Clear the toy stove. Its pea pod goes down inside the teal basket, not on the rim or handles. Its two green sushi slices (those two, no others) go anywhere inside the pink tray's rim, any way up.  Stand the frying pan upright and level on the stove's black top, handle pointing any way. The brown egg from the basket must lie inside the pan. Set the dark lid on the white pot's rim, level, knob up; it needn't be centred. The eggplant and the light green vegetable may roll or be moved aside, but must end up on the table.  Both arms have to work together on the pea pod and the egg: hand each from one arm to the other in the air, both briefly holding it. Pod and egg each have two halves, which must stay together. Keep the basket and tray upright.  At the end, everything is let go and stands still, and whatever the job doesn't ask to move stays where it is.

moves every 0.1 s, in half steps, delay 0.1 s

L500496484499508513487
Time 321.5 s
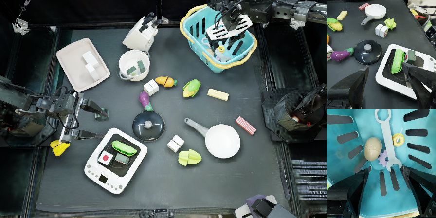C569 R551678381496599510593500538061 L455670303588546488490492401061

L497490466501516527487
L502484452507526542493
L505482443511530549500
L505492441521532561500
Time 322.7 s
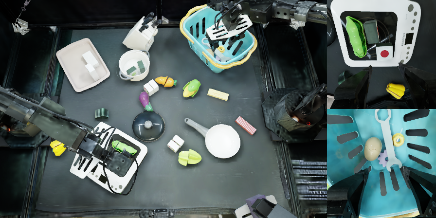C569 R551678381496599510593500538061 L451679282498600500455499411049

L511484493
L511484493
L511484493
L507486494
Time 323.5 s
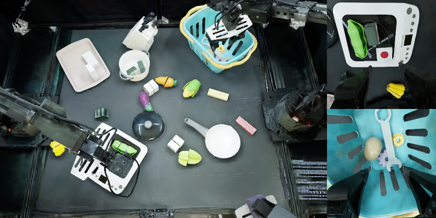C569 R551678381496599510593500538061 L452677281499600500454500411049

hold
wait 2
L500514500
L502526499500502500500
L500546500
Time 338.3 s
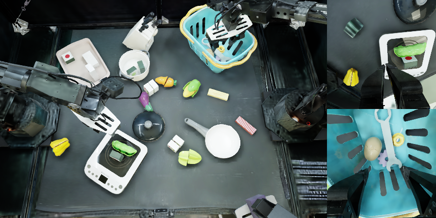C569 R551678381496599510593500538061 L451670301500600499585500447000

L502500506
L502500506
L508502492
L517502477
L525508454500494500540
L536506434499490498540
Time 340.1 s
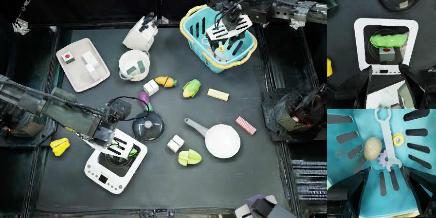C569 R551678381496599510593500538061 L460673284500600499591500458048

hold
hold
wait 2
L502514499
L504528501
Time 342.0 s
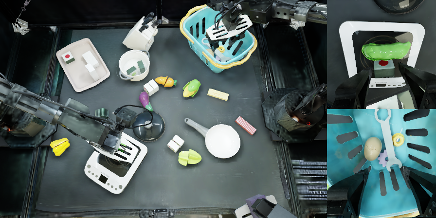C569 R551678381496599510593500538061 L462687284501600499591498458048

L493506504
L497502503
hold
hold
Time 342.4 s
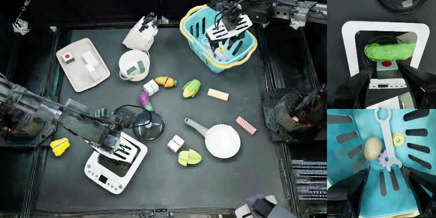C569 R551678381496599510593500538061 L461687284500600499591499458048

hold
L500498494
L501500489
L502500491500500500460
L502498491500500500460
L504498493499500498464
L504498493499500498464
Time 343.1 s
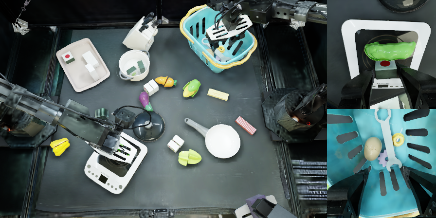C569 R551678381496599510593500538061 L461688283500600499591500458036

L502498493500500500464
L503480497
L503462497
L496434509499504498490
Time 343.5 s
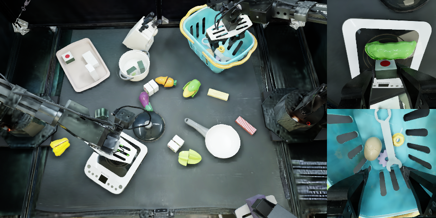C569 R551678381496599510593500538061 L460687283498600500591502458036

L494412522499504496490
L476412558498512494490
L462424591498516494490
L442452621499518496490
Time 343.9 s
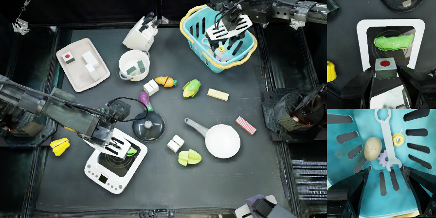C569 R551678381496599510593500538061 L456673290500600499587499451036

L427480636500518500490
L422494641500520500490
L420500642501520502490
L420502640501520502490
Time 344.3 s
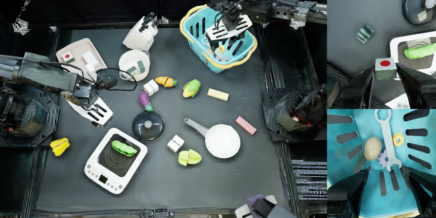C569 R551678381496599510593500538061 L443670314501600499579499438036

L417502638501520502490
L417502638500520500490
L417504638500518500490
L420522633501518502490
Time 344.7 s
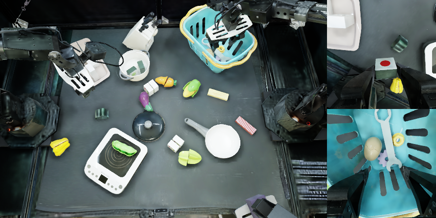C569 R551678381496599510593500538061 L429670339501600499568499426036

L422538627501518502490
L441572595501518502490
L458598567500516500490
L478602533498512501490
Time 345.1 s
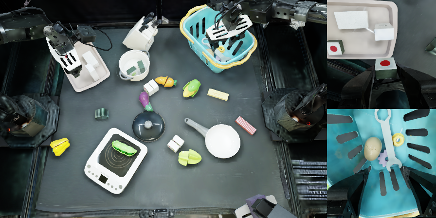C569 R551678381496599510593500538061 L419680357501600500558500418036

L487594514498506501490
L493570504
L494554500
L494532500
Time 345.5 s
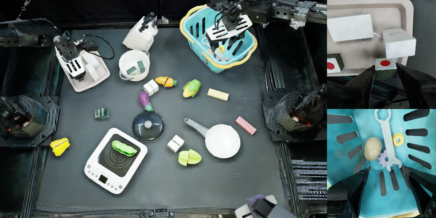C569 R551678381496599510593500538061 L418693359501600500555500417036

L494516500
L493508498
L494506500
L494506500
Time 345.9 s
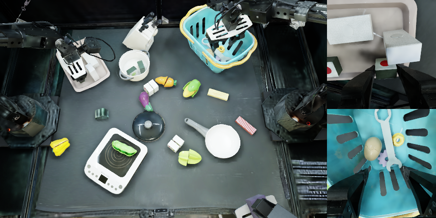C569 R551678381496599510593500538061 L418694359501600500555500417036

L494506500
L498502499
hold
hold
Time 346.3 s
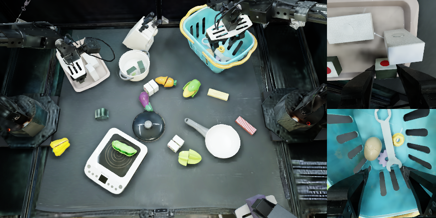C569 R551678381496599510593500538061 L417695359501600500556499417036

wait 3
L498500501501500502514
L498500501500500500512
L500500500500500500510
hold
hold
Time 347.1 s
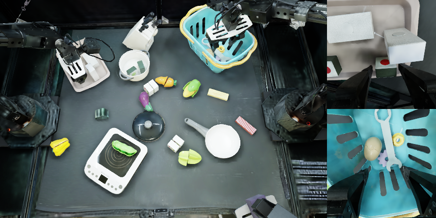C569 R551678381496599510593500538061 L417695359500600499555499417047

hold
L502482499
L502462499
L504432501501508502500
L511412501501516504500
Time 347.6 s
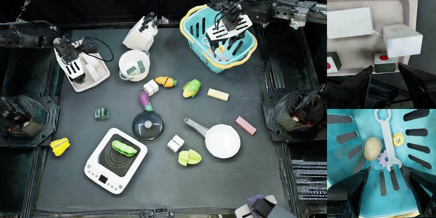C569 R551678381496599510593500538061 L416691358499600498555499417047

L528396482502528508500
L546390463503534512500
L570414429504540514500
L584440405502542516500
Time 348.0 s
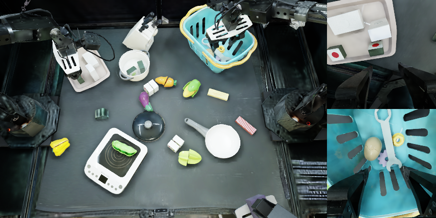C569 R551678381496599510593500538061 L421675351490600498539502408047

L595464391502544516500
L596482387500544516500
L597488385500544515500
L597492383500542515500
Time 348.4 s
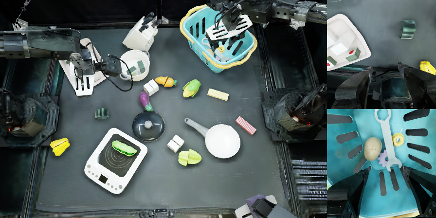C569 R551678381496599510593500538061 L437672331479598502513505401047

L599490382500542515500
L598492380500542515500
L600490378500540515500
L597490376500540515500
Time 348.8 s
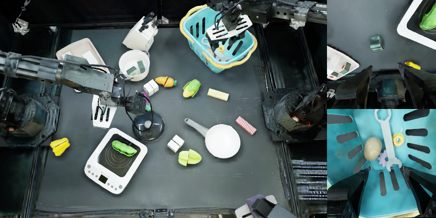C569 R551678381496599510593500538061 L453672311469595508486504401047

L592492382499538513500
L586494388497538513500
L574502405497534511500
L563508419498528507500
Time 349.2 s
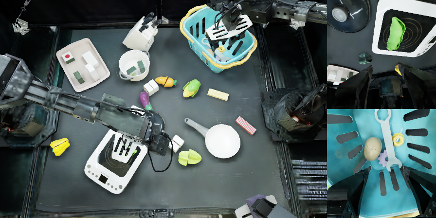C569 R551678381496599510593500538061 L467673292462591516465501407047

L543516445499520502500
L529522463498512499500
L518508481499506496500
L514494490498504494500
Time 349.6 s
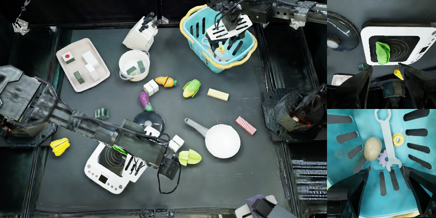C569 R551678381496599510593500538061 L472679286460589519457500410047

L512484492498502494500
L511484493498502494500
L509482494498502494500
L509484494
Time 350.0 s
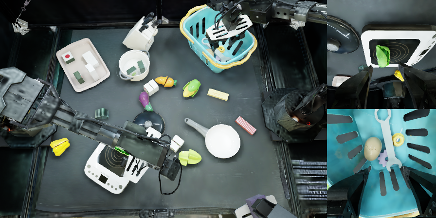C569 R551678381496599510593500538061 L473679285460590519457500410047

L506484492
L503488495
L501490498
L502490499
